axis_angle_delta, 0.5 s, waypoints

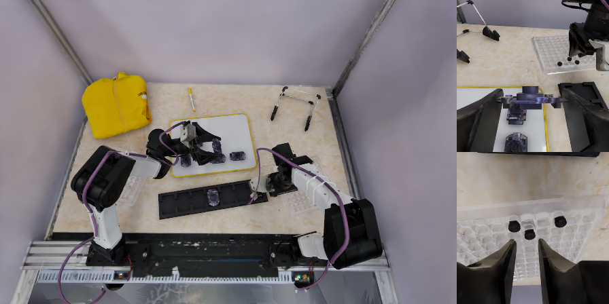R 239 -279 48, 10 3 -99, 96 25 10, 25. L 338 -26 165, 10 -99 10, -99 -10 2, 64. Camera -82 -48 931, 46 -2 -89, 0 -100 2

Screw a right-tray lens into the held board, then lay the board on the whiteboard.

right position: -0.9 -0.3 -2.3; rotation: -0.21 0.98 0.00 6.1; gripper: 2.5
left gripper: 2.4
